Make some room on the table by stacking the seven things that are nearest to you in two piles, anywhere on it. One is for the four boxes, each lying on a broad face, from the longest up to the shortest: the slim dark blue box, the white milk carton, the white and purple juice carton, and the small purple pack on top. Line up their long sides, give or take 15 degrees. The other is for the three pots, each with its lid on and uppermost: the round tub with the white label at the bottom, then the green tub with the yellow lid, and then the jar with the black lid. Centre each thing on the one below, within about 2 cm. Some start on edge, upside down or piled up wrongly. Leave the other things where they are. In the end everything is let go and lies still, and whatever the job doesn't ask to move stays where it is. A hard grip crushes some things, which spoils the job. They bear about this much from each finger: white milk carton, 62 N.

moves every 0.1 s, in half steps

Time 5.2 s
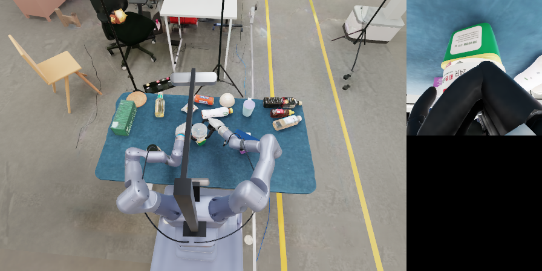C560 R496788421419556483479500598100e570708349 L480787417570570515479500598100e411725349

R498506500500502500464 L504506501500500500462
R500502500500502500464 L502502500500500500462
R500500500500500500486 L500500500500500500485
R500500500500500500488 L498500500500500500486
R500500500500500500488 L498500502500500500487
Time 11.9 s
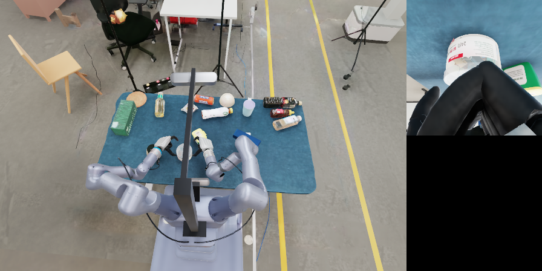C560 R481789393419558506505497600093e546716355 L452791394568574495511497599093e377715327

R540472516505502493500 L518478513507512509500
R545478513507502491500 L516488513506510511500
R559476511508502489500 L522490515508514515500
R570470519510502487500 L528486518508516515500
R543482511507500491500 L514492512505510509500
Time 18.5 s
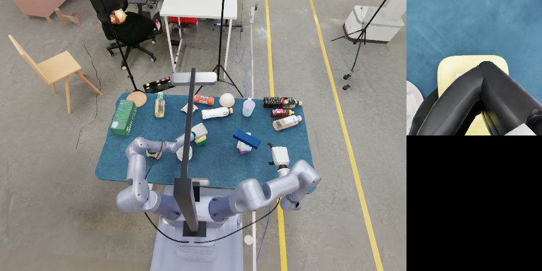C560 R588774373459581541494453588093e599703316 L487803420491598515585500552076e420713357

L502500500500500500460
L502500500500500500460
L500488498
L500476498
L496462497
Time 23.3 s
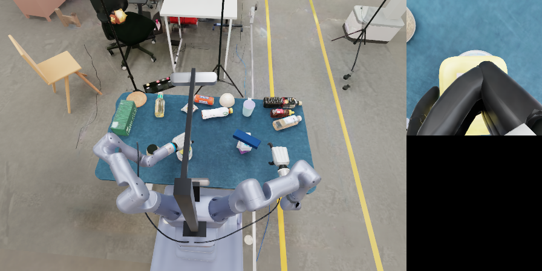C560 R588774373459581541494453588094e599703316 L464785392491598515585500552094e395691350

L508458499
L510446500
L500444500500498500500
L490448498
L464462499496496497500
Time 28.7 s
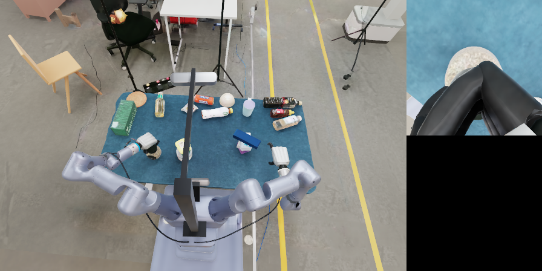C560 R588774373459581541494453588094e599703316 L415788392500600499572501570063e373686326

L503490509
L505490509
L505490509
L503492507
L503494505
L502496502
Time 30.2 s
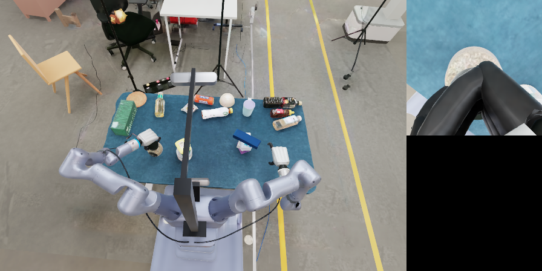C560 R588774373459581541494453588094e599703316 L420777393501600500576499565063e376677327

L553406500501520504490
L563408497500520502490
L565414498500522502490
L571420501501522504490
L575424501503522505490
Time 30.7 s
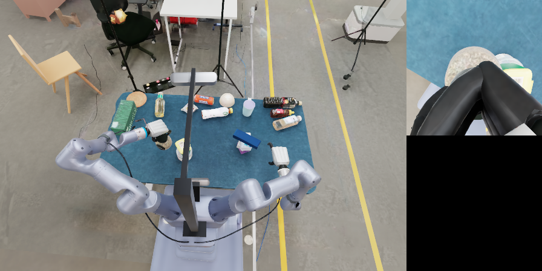C560 R588774373459581541494453588094e599703316 L438753392501600500587499549063e385659326

L569442500502522502490
L560460503502518502490
L552468506501516504490
L532480505502510502490
L533506507502512502490
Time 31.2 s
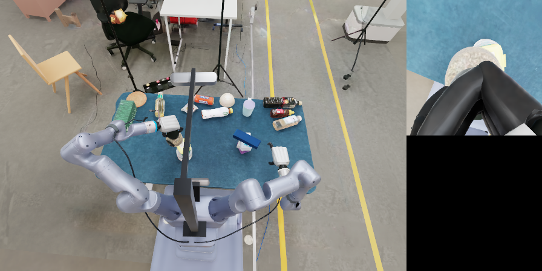C560 R588774373459581541494453588094e599703316 L453744392501600500594499535063e392654329

L545528507500516502490
L554530502500518500490
L530518503500510500490
L511522506
L501532506
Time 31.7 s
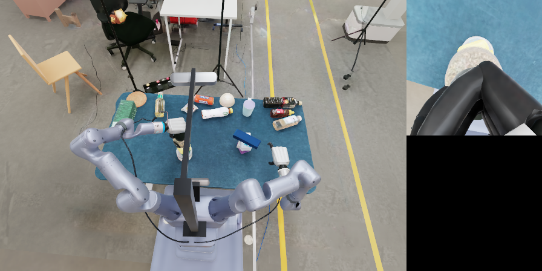C560 R588774373459581541494453588094e599703316 L462751392500600500597499525063e394659336

L499536504
L499530504
L501522504
L499514506
L497512506
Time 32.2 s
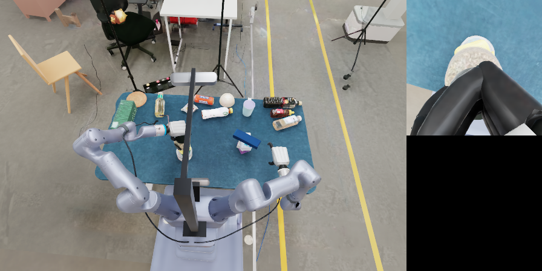C560 R588774373459581541494453588094e599703316 L462756392501600500597500525063e393664339

L497514506
L497516504
L497516504
L497514506
L497508506
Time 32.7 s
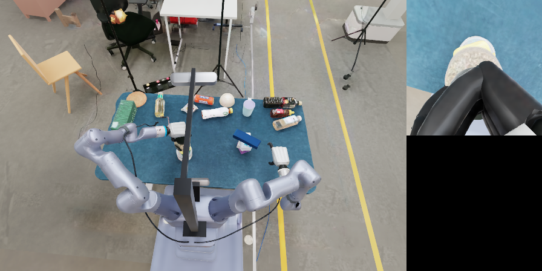C560 R588774373459581541494453588094e599703316 L463759392501600500597500525063e392666340

L497504506
L495502503
L495502503
L495502503
L495502503
L497502504
L497502504
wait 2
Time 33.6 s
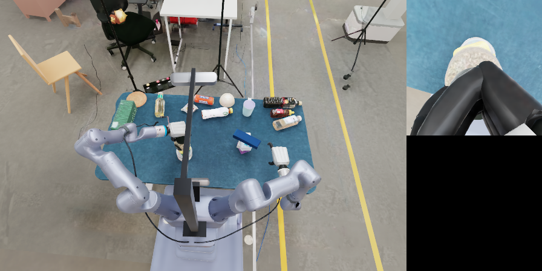C560 R588774373459581541494453588094e599703316 L462759392500600500597500526063e392666340

hold
hold
R500500500500500500489 L498502500500500502539
R500500500500500500489 L498502500500500502539
L498502498500500500527
L498502498500500500506
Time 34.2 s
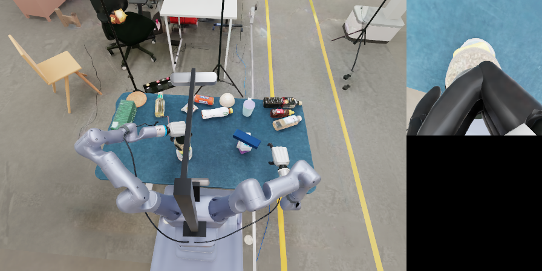C560 R588774373459581541494453588088e599703317 L462759393500600501597500526091e392666340

hold
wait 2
R492490529496504499500 L500492498
R483482556492510501500 L498482500
R481476560493508503500 L498480500
R479478556491510503500 L498476500
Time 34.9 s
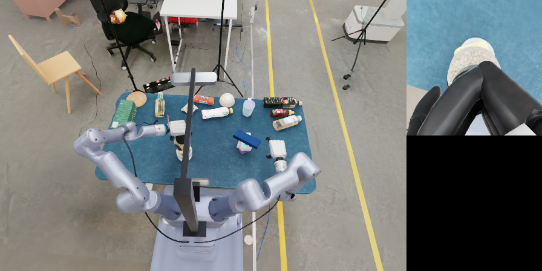C560 R586771382461583539500457590088e596696323 L462756393500600500597500526091e393664339

R477478561490514502500 L500468500
R468474566489514504500 L498464500
R480482541493508503500 L498476500
R476480541493510503500 L492480499
R474480549488516502500 L486476498500496498500
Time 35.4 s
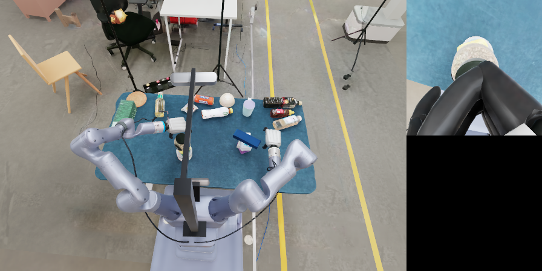C560 R581767396465586536512466593088e590685331 L462749392501600500597499526091e394658335

R456468562487514504500 L484470500
R472480538491510503500 L490482498
R466478537491512505500 L475488494503492496500
R463480543483522504500 L455490489503484494500
R453470545487516504500 L457492491501484494500
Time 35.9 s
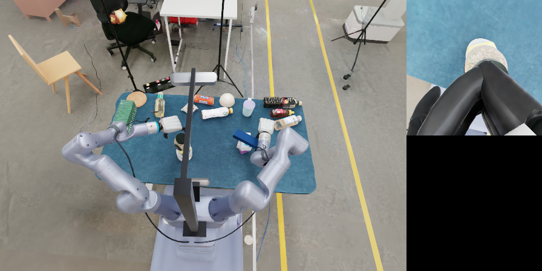C560 R573761407469590531527477594088e578674339 L455744391504600502594496534091e391655329

R455482532487516506500 L453498489503482490500
R462488525483522504500 L439504487506478487500
R460488522487518504500 L442508485502478488500
R460508508487518506500 L443508487502476488500
R465528491483524506500 L437510486504474486500
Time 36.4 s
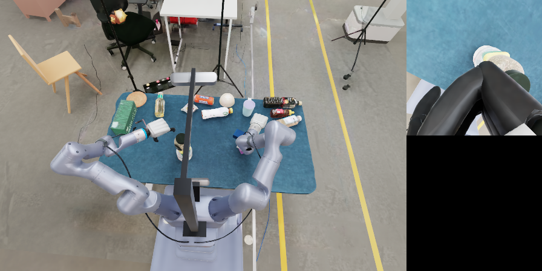C560 R565761410471593523545492589088e566668345 L440746389512599509585485550091e383657321

R467524491487518504500 L449512488502478488500
R478534485491512503500 L451514489502478488500
R488552472491512503500 L443516487504476486500
R490548472492508501500 L451516487502478490500
R496520489 L451516487504476488500
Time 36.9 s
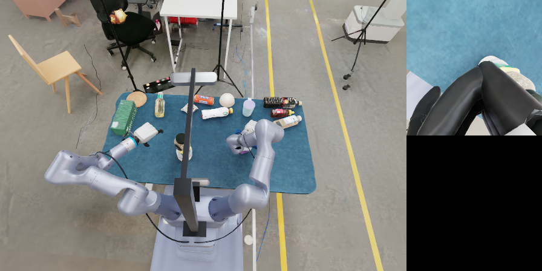C560 R560771405471594518553500585088e560673350 L427749386519597516572475565091e377662315

L443518487504472484500
L455520489502480488500
L455518491503480490500
L443522489506474487500
L453522491502478490500
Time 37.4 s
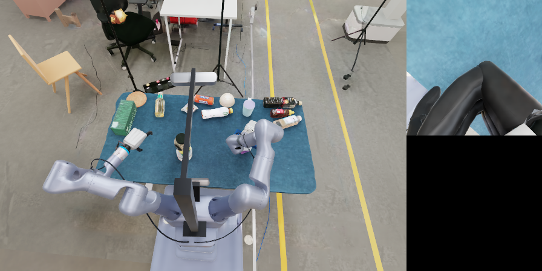C560 R560771405472594519554499584088e559674351 L414754383525594524554466577091e371671310

L455524489503478490500
L445526490506474487500
L453526489502480490500
L455524491503480490500
L445530490506476489500
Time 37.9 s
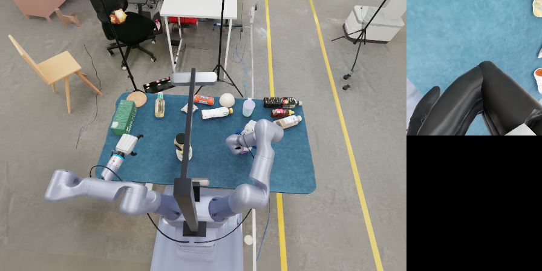C560 R560771405472594519554499584088e559674351 L402759381529590533534458584091e367682306

L447532490503478490500
L449532490503480490500
L449532490505480491500
L451532491503480492500
L465524493503486494500
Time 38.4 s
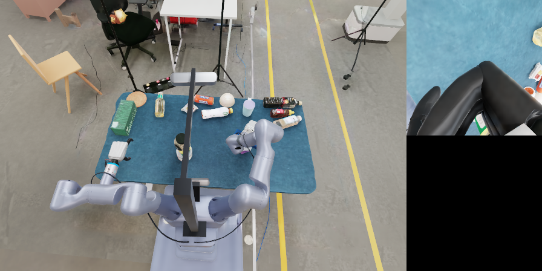C560 R560771405472594519554499584088e559674351 L390767379529587541516454587091e365693301

L471518494503490496500
L474516496503492496500
L478514497501494496500
L482512497500494498500
L484510498
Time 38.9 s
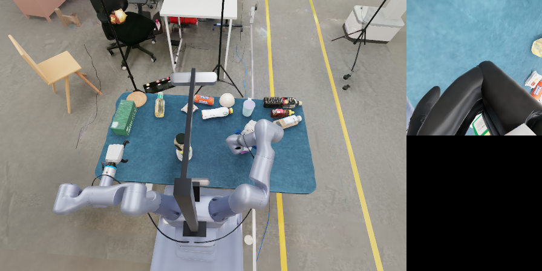C560 R560771405472594519554499584088e559674351 L385771378529585543509453588091e365698299

L486508498502496498500
L486508498
L486508498500496498500
L490506498
L494504499
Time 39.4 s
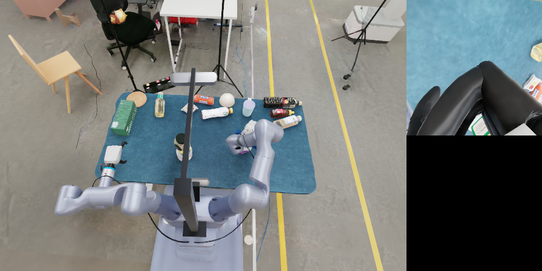C560 R560771405472594519554499584088e559674351 L382773377529585544507452587091e365700298

hold
hold
hold
R501520494
R500542486
R503548480
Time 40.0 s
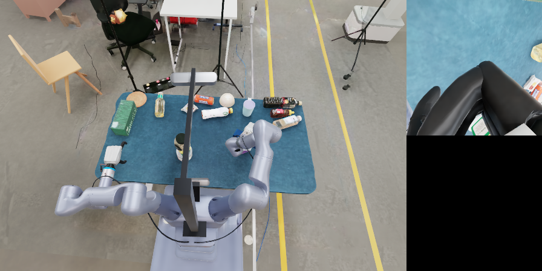C560 R560776404471594519554499584087e559678352 L382773377529585544507452587091e365700298

R504540486
R505528493
R505524495
R504512499498502500460
R502504498498500500460
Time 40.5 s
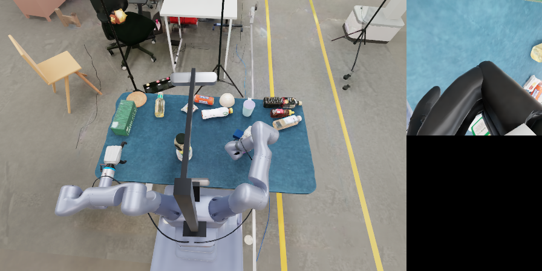C560 R560782402472594518554500584056e558683354 L382773377529585544507452587091e365700298

R500500500500500500460
R500500500500500500460
R502500498500500500460
R500500498500500500460
R500488502
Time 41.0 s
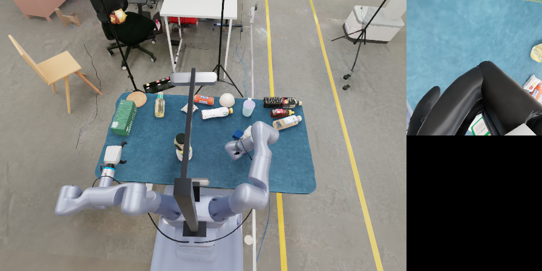C560 R560781402472594518554500584051e558682354 L382773377529585544506452587091e365700298

R499476504
R493462517
R488458525500496500490
R491472519
R499490508
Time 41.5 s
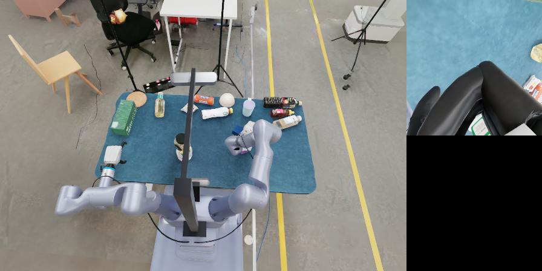C560 R559774406472594518553500585051e558676352 L382773377529585544506452587091e365700298

hold
hold
hold
R481478530500496500490
R463458557500492500490
R445464567504490503490
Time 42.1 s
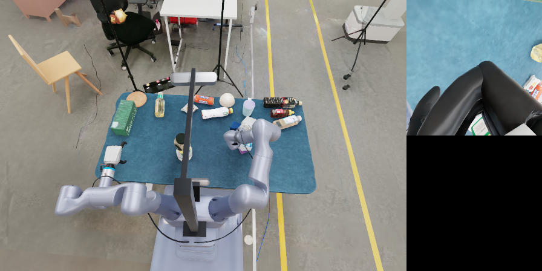C560 R555769413472595516549500587051e556674352 L382773377529585544506452587091e365700298

R444486552501492504490
R440498546500492502490
R459496532502494502490
R454510521502494502490
R446522520500492500490
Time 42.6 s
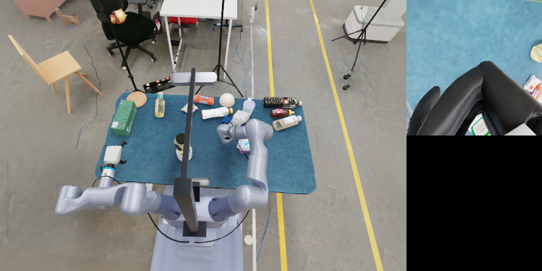C560 R543769422470594515544500590051e550677354 L382773377529585544506452587091e365700298

R432528522500490500490
R457518516500494500490
R459528506500494500490
R453540501500492500490
R442552495498490500490
